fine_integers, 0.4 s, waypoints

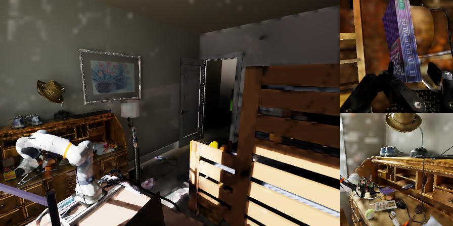R 797 15 65, 73 -64 -24, -17 17 -97, 59. Camera -1104 565 919, 52 -83 -23, -85 -53 0
79728,1463,6496,-8678,19478,-15198,5900

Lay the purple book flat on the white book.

81830,89,6277,-8877,19552,-15230,5830
